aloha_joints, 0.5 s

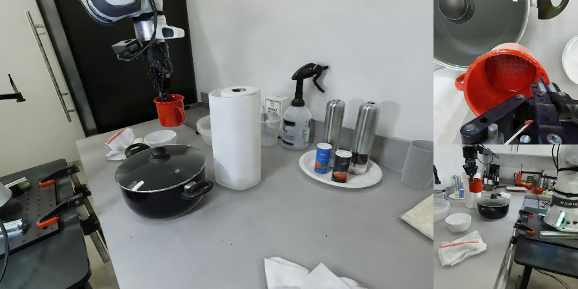R joints 12 3 -16 -133 1 137 -4, 511 -32 255, 0 2 -100, 1 100 2, 4. Camera 248 -681 409, 51 74 -44, 80 -60 -9
[0.204, 0.048, -0.274, -2.330, 0.014, 2.383, -0.078, 0.04]

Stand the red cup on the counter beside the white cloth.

[0.128, -0.038, -0.349, -2.392, -0.044, 2.365, -0.171, 0.00]
